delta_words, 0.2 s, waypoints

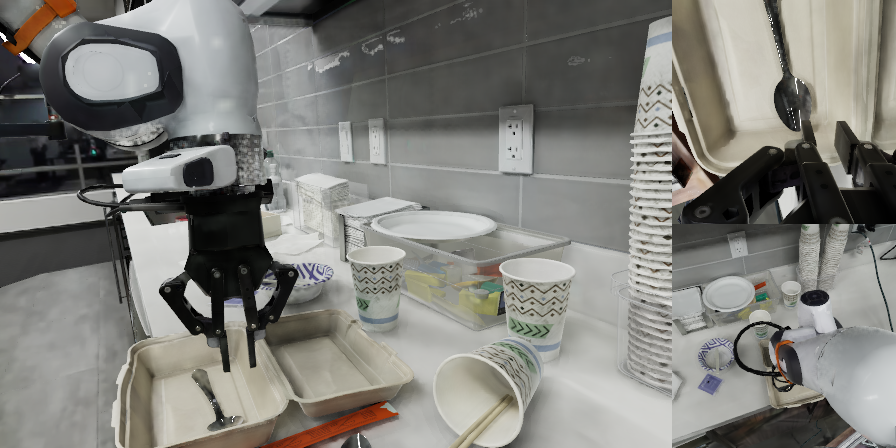R -115 221 414, 0 100 -10, 96 3 27, 22. Camera 307, -1 21 98, 100 7 0

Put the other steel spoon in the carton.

R right 29 up 2 near 21 tipnear 3 cw 9 close 1
